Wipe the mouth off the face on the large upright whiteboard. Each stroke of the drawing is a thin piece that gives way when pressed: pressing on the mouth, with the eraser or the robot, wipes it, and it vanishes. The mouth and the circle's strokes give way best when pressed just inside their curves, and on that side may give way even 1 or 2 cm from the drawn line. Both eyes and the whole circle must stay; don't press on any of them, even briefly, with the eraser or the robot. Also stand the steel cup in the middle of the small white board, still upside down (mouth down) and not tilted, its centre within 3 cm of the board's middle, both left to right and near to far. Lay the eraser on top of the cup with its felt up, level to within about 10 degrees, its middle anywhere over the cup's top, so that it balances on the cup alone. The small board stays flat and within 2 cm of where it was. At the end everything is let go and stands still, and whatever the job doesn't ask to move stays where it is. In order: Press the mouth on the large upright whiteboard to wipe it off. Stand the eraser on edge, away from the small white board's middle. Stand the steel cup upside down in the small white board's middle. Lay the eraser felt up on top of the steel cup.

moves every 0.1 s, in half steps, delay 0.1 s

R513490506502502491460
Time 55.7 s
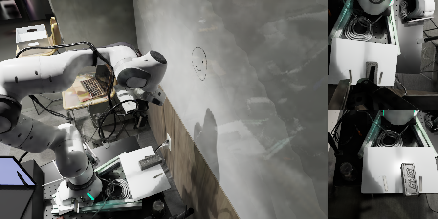C542 R465672422462593502450478584089e382601373

R527478513505504483460
R549460525509510470460
R565442533511514459460
R574430537512516453460
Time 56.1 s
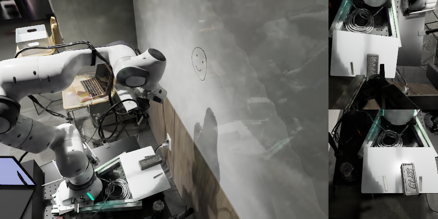C542 R469670424470595505450480584059e381601373

R576426539511516449460
R576426537511518449460
R578428534511518449467
R579428530511518449477
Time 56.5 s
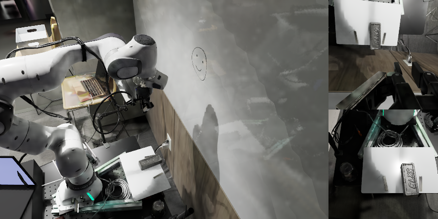C542 R481660431495599514452485587018e376603372

R580430528509518450487
R582432525509520448500
R580434526509520448500
R580436524509520450500
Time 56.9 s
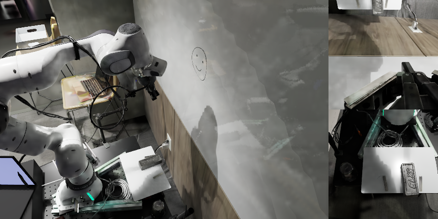C542 R493649438521596520456491589000e372605372

R578438524509520450500
R577438522509520450500
R577438522509518450500
R577438522507518450500
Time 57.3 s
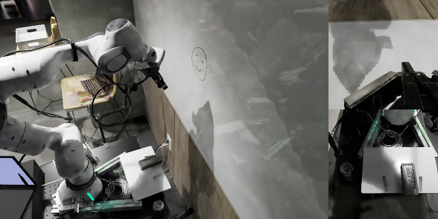C542 R506639444547585524462495592000e369606374

R577438522509520450500
R580438524509520450500
R580438526509520451500
R582440527509518451500
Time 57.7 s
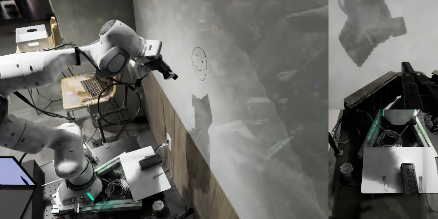C542 R517628449569568524469498595000e368606380

R585438529509518451500
R562458517506514466500
R538480507503510481500
R520490498500506492500
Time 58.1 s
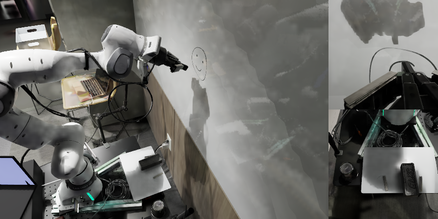C542 R527621454583551521476499597000e370605389

R509490496499504494500
R507490497
R506490497
R506492497
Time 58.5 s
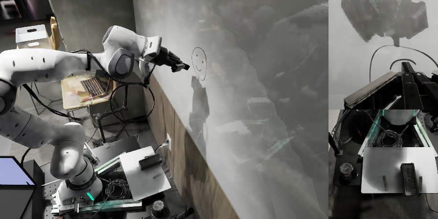C542 R528620454584549520477499597000e370604390

R504494497
R502494498
R500496500
hold
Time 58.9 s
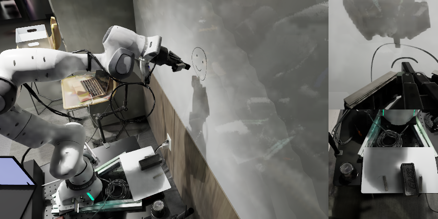C542 R529620453585549519478500598000e370604391

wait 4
R504504499
R509508502
R511510502
R513514506
R518516509
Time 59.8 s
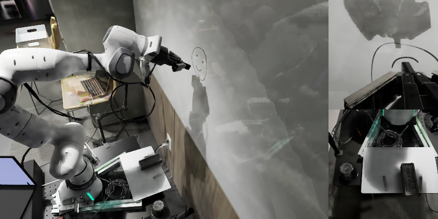C542 R529620453585548519478500598000e370604392

R516514509
R518514509
R518514509
R518512509
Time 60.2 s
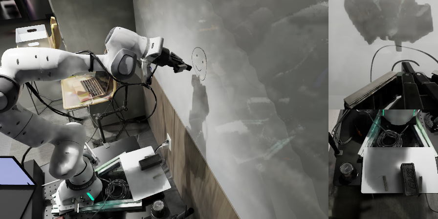C542 R531622454585549519478501598000e372604393

R518512509
R520514510
R518512511
R520510510
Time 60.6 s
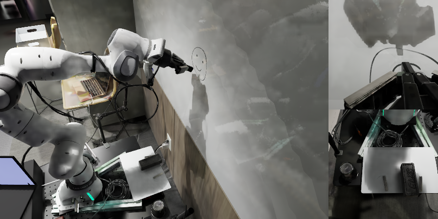C542 R533623455585549519478501598000e373603394

R521510512
R520506510
R521504512
R523502512
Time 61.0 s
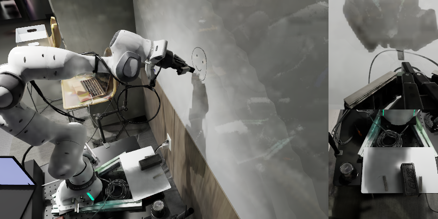C542 R534625455585549518479501598000e375602395

R523500512
R520500510
R518500511
R516500511
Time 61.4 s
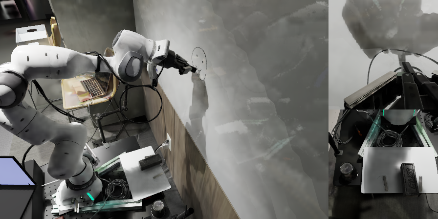C542 R536625456585549518479501598000e377602396

R516500511
R516500511
R516502509
R516502509
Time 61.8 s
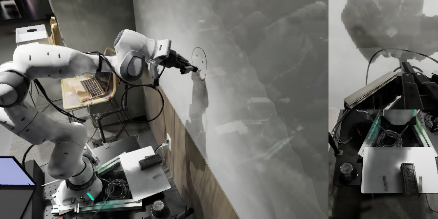C542 R538625457585549518479501598000e378601396

R516502509
R516500509
R514500510
R500500500500500500500
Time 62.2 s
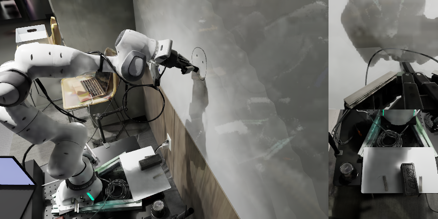C542 R539625457585549518479501598000e379601397

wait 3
R476500490499500504540
R452502483498500509540
R425510471495498515540
R404518465493496520540
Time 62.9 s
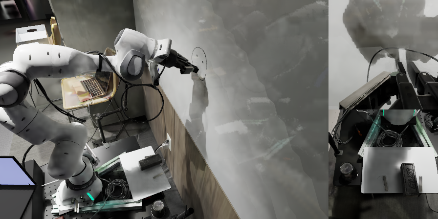C542 R537624456585550517479501598018e377602396

R391526461492494524540
R411526470495494519540
R420544472494492523540
R423564472491492528536
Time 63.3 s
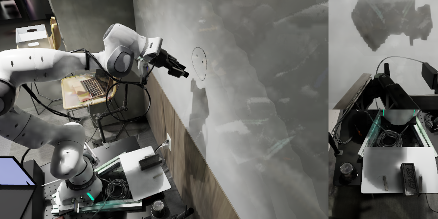C542 R525625451581557515480503598057e369605389

R423578472490490534527
R428588475491488536517
R435596480491488538507
R444598484491488538500
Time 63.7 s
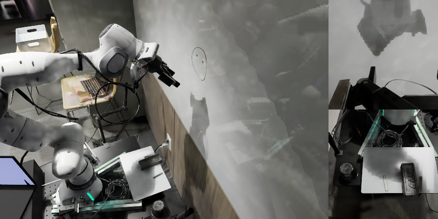C542 R517634446572569511479505598089e365607385

R449600487491486538500
R451602489491486540500
R454600492493486540500
R454602494493486540500
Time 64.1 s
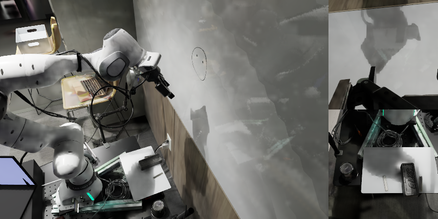C542 R511648442559580507477508597089e365607383

R455604496494486542500
R455602496493486540500
R455602498494486542500
R453602499494486542500
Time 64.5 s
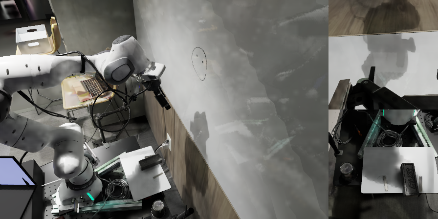C542 R506661438545589503474510596089e369605382

R453598499496486542500
R453598499496486542500
R451600497496486543500
R451598499496488542500
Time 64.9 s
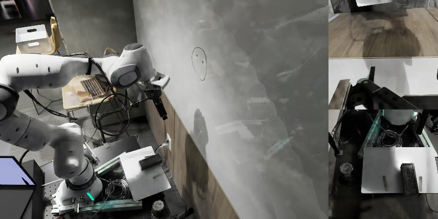C542 R501675435528596498471511595089e374603383

R451598499496488542500
R451598499496488543500
R449596501496488543500
R449596501496488543500
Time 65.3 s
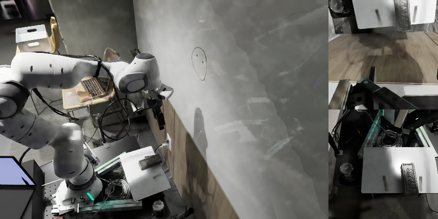C542 R496688432512599492467511594089e382600385

R449598501496488543500
R451594501496490543500
R451594501498490543500
R453596501498490543500
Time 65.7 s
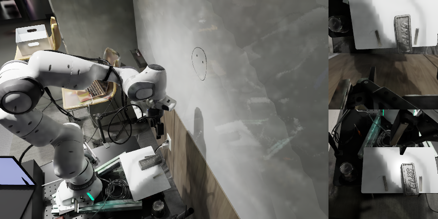C542 R491702429495599487463510593089e392597388

R455596500496490543500
R465568507498492533500
R471568507498492531500
R472570505498492533500
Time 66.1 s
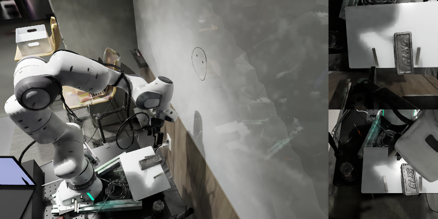C542 R487715427479596482460508591089e404596391

R472582501496492535500
R476566502497492529500
R480572504497492529500
R484578503495492529500
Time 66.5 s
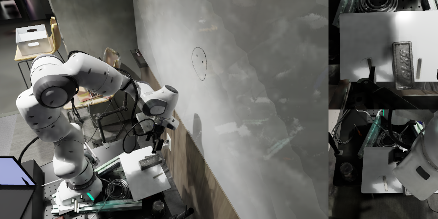C542 R483725426468593480459506591089e415597394

R488584500495492529500
R490572500497492525500
R494566501496494523500
R499558504497494519500
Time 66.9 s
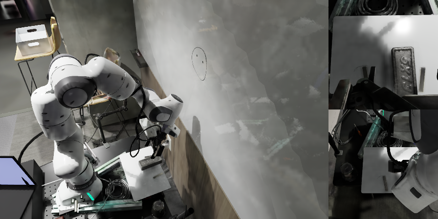C542 R481736426458588476457504590089e428599398

R499550504499494516500
R499544504499494514500
R496538503500494512500
R496532503500494510500
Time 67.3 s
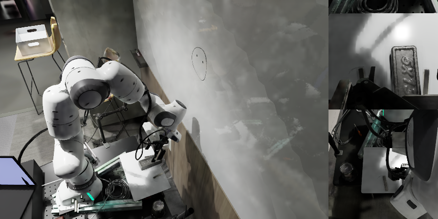C542 R481743426453585475457503590089e437603401

R496528503500494510500
R496526503500494508500
R496526501500494508500
R496526501500494508500
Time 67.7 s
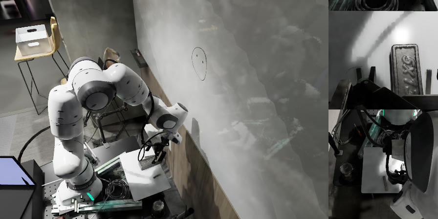C542 R482747426451583474456502590089e441605402

R496520501501494506500
R496514503501496506500
R496508503501496504500
R494506501503496504500
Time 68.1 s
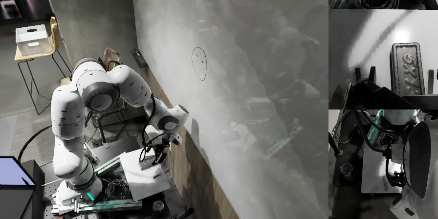C542 R482749426449582473456502590089e443606403

R494506501501496504500
R492506501501496504500
R492504501501496504500
R494502503
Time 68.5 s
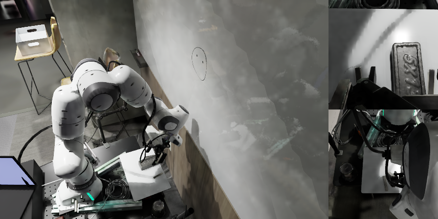C542 R482749426449582473455502589089e444606403

R496500503
hold
hold
hold
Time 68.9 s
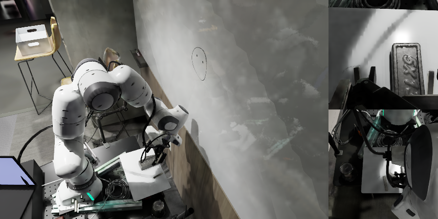C542 R481750426449581472454501589089e444607404

hold
R496498503
R496498503
R497504505
R495510507
R496512509
R496516509
R498518511
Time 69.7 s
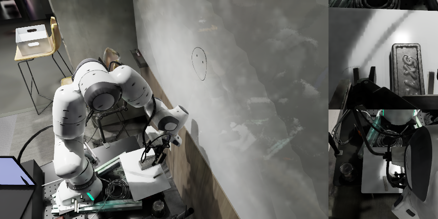C542 R481750426448581472454501589089e445607404

R500518510
R500522510
R502524510
R504524509
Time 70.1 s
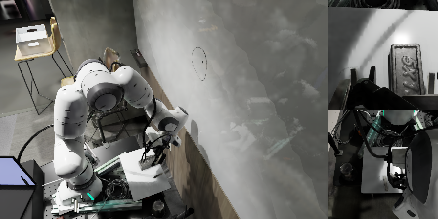C542 R480752426447580471453501588089e446608405

R504526509
R506526509
R506524509
R505524507
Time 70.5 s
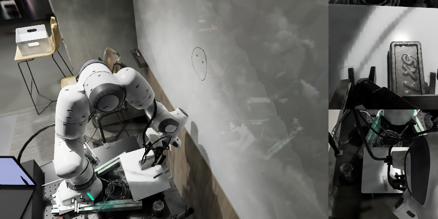C542 R480754426447580471453500588089e448609405

R505526507
R505524505501502494500
R505520505
R505514505
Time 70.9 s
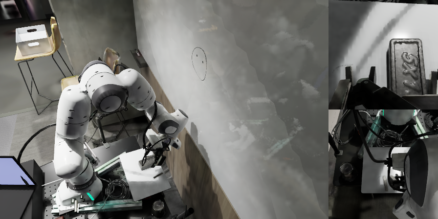C542 R480757427447580472453500588089e449610406

R507510505
R507508503
R504508501
R500506500
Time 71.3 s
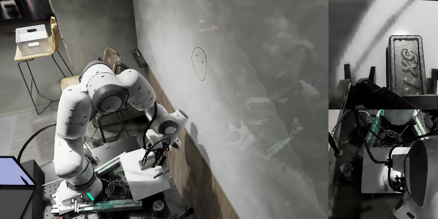C542 R481758427448581473453500588089e450610406

R498504498
R497502496
R497500496
R497500496
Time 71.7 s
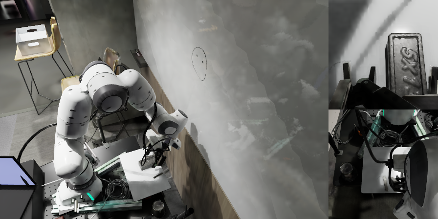C542 R481758428449581473454501589089e450611406

hold
hold
hold
R502496498
R502496498
R502496498
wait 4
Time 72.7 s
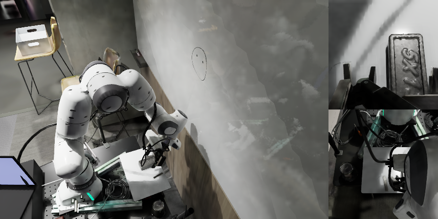C542 R481759427449581472454501589089e450611406

hold
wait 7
R500500500500500502460
R500500500500500502460
R500500500500500502460
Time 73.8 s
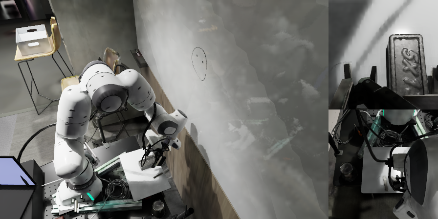C542 R481758427449581472454501589081e449610406

R500500500500500502460
R500500500500500502460
R500500500500500502460
R500500500500500502460
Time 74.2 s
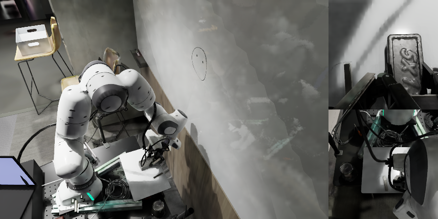C542 R481758427449581472454501589045e449610406

R500500500500500502460
R500500500500500502460
hold
hold
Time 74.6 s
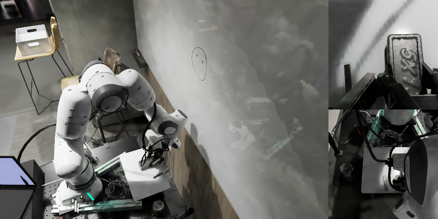C542 R480758427449581472454501589045e449610406

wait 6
R500486502508494499490
R498470502516490497490
R497450507528482495490
R492434510537476491490
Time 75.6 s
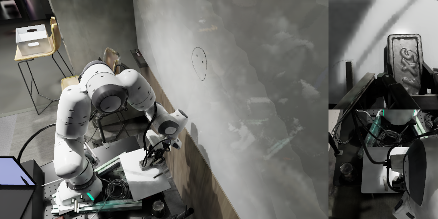C542 R481757427449582473450498587045e448609405

R482434513544472488490
R476440515546472485490
R472452513548470483490
R470462514548470483490
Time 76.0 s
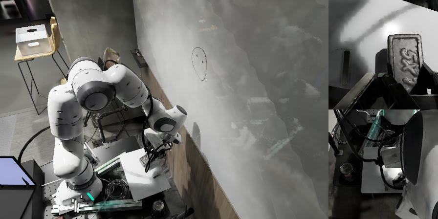C542 R481749429453587484439481577045e439604401

R470470516548470483490
R470476516546470483490
R472480515546470483490
R473484517546470483490
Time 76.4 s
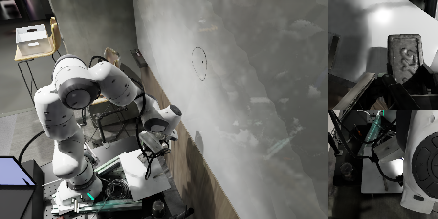C542 R478744432458591498426467559045e429599398

R475486517546470483490
R476488515546472483490
R478490512545472481490
R480490512545472481490
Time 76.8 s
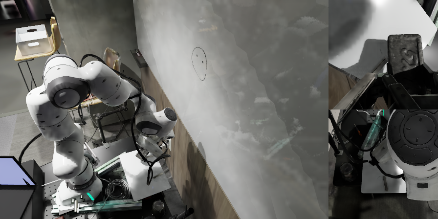C542 R475743436461591514417458537045e422598396

R482492512545472481490
R482492512543472482490
R482494512543472482490
R480494514544472484490
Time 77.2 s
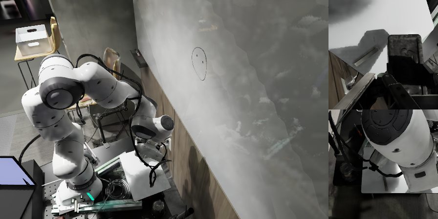C542 R472741439462588530411457513045e419597394

R478496514544470484490
R478494514544470486490
R478496514544470488490
R481500516544470488490
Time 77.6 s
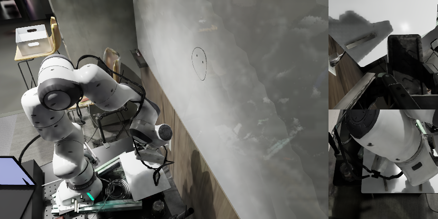C542 R470741441461582543408462489045e420597393

R482506513543470490490
R484512513543470490490
R490514512543472492490
R496516511545472492490
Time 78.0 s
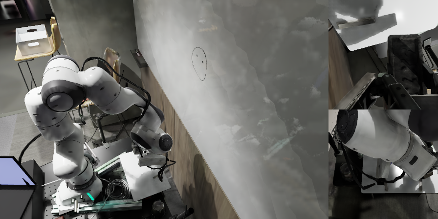C542 R467740443457573554410472465045e424598393

R500518508545472492490
R501520508545472492490
R503524507539476493490
R503530507535478493490
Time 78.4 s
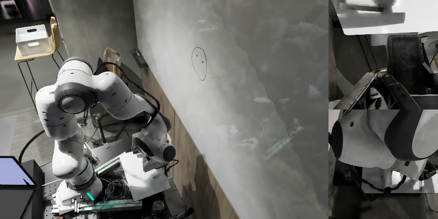C542 R465742445450561561417486446045e433601394

R503532506524486496490
R505530503514494499490
R505526503506500501490
R504520501
